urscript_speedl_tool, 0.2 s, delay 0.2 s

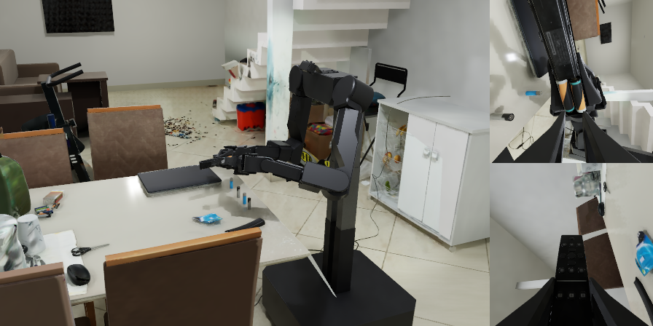R -108 640 1774, -61 -8 -79, 11 98 -18, 35. L -45 623 1739, -42 23 87, 8 -95 30, 18. Camera 813, 0 34 94, 100 0 0

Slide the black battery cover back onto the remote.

speedl(in_tool([0.000, 0.000, 0.000, 0.00, 0.00, 0.00]), a=5) # right
rq_move(255) # right
speedl(in_tool([0.000, -0.001, -0.005, 0.02, 0.00, 0.00]), a=5) # left
rq_move(199) # left
